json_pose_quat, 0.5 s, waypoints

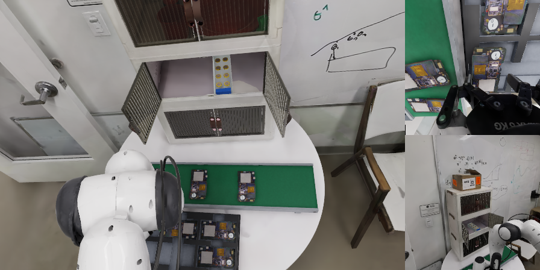R 435 269 48, 0 16 -99, -100 -3 0, 81. Camera 166 -185 1166, 50 20 -84, 14 -98 -15
{"arm": {"position": [0.435, 0.269, 0.048], "rotation": [0.058, -0.717, 0.693, 0.059], "gripper": 0.081}}

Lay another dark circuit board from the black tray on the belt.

{"arm": {"position": [0.436, 0.269, 0.034], "rotation": [0.057, -0.715, 0.694, 0.061]}}
